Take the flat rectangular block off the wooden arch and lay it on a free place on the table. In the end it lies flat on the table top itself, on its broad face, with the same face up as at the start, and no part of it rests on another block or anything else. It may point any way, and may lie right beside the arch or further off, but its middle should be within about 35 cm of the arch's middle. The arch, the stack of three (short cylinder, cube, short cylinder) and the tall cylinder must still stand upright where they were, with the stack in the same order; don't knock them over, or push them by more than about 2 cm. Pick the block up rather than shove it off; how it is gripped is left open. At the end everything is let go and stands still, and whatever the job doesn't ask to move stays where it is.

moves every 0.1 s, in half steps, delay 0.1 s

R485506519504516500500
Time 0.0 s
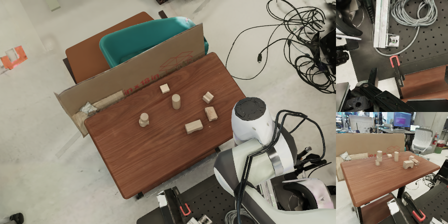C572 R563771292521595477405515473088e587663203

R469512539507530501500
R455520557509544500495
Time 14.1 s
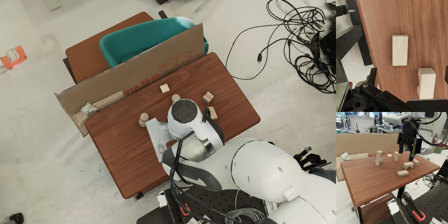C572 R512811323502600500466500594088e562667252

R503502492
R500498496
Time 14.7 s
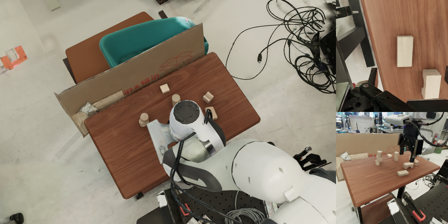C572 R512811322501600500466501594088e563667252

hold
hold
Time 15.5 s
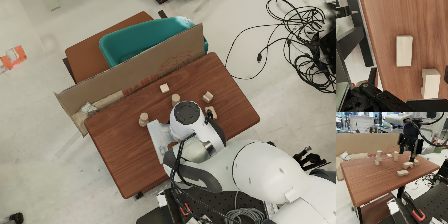C572 R512811322501600500466500594088e563667252

hold
hold
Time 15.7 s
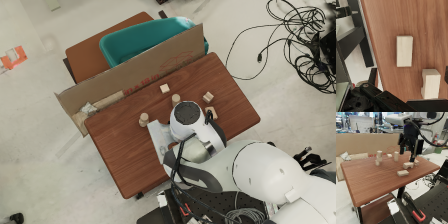C572 R512811322501600500466500594088e563667252

hold
hold
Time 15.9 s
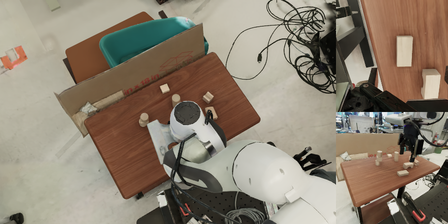C572 R512811322501600500466500594088e563667252

hold
hold
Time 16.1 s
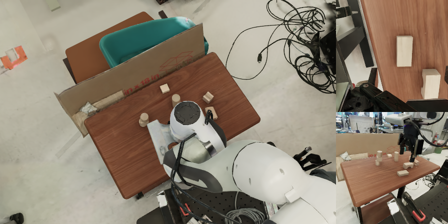C572 R512811322501600500466500594088e563667252

done
